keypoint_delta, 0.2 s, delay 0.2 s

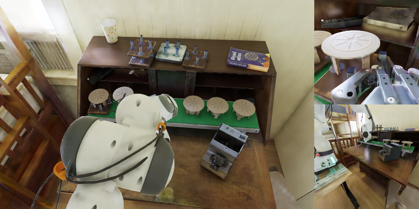R -137 795 693, -37 25 90, 93 1 38, 13. Camera 947, -3 77 63, 100 4 0

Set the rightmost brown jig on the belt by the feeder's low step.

R502499501511499506488499496
